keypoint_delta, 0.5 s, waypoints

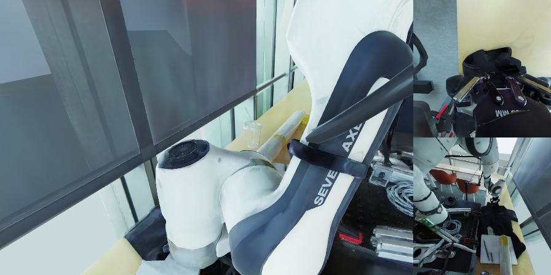R -44 462 231, -1 100 1, -89 -2 46, 40. Camera 515, -4 41 91, 100 9 0

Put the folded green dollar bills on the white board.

R544457557538499482466500515
